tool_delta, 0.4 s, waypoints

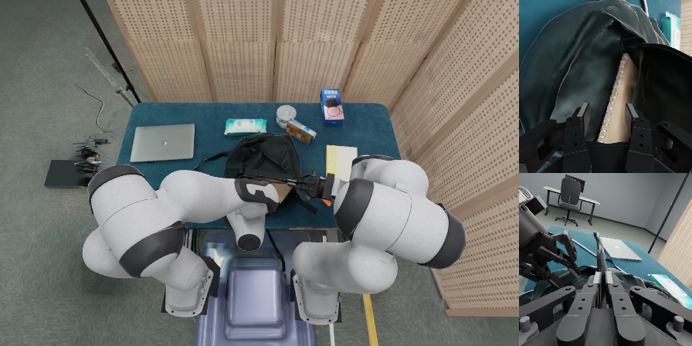R 119 938 448, -93 20 32, 26 -28 93, 5. L -23 1036 424, 4 69 72, 12 -72 68, 41. Camera 1134, -1 89 46, 100 1 0

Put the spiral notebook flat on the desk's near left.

R500500500500500500495 L493493509505499497499
